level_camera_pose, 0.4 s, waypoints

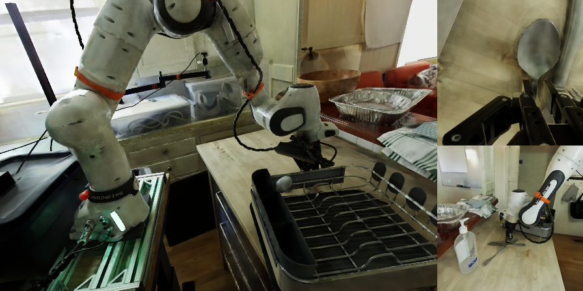R 288 488 659, 17 99 1, -60 10 80, 16. Camera 507, -5 44 90, 99 11 0
R572622415517599501440510580016

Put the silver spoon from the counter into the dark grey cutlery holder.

R574623415518598502440509579016
